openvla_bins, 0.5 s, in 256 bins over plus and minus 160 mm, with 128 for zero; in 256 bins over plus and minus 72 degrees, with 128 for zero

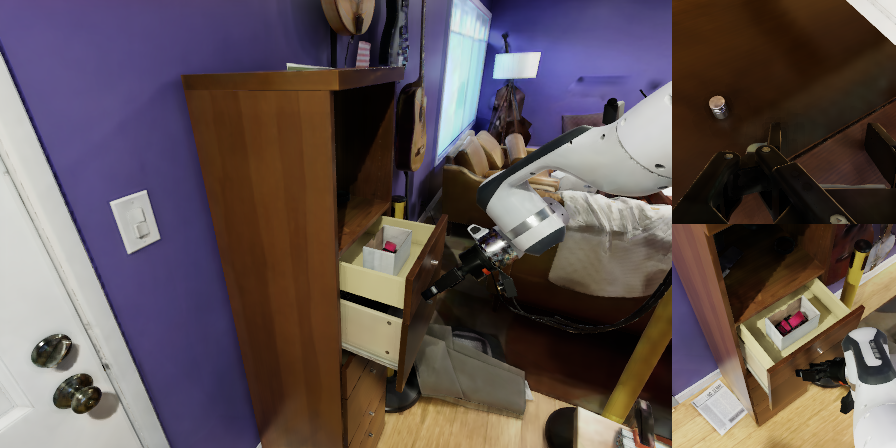R 228 176 805, -75 60 27, -42 -12 -90, 64. Camera 385, -3 -90 -44

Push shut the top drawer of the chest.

65 114 160 128 129 128 186
